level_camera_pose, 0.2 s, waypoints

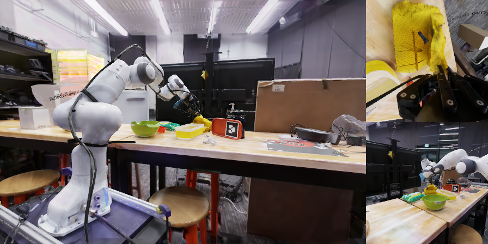R 125 102 1286, 61 79 1, 60 -47 65, 9. Camera 234, 0 13 99, 100 -1 0
R531526572561579501560453565009

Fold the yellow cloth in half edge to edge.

R529527566564577506559446560000
